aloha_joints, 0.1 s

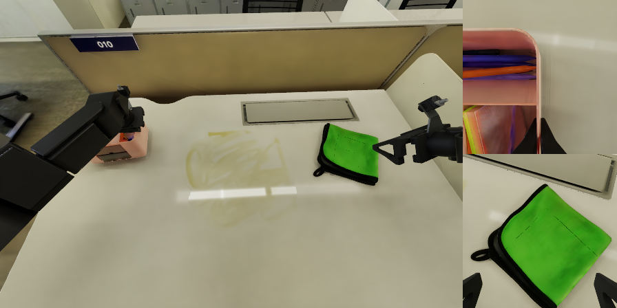R joints 6 73 16 -102 -67 4 35, 487 -416 176, 57 22 -79, 37 -93 0, 99. L joints 31 -41 -41 83 51 35 -71, 595 352 93, 28 7 -96, 18 -98 -2, 2. Torso joints 0. Base. Camera 217 24 581, 50 0 -87, 0 -100 0
[0.547, -0.712, -0.710, 1.447, 0.883, 0.603, -1.234, 0.02, 0.105, 1.279, 0.275, -1.783, -1.164, 0.078, 0.615, 0.99, 0.000, 0.000, 0.000, 0.000]

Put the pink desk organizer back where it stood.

[0.546, -0.715, -0.708, 1.454, 0.881, 0.607, -1.231, 0.00, 0.105, 1.279, 0.275, -1.783, -1.164, 0.078, 0.615, 1.00, 0.000, 0.000, 0.000, 0.000]
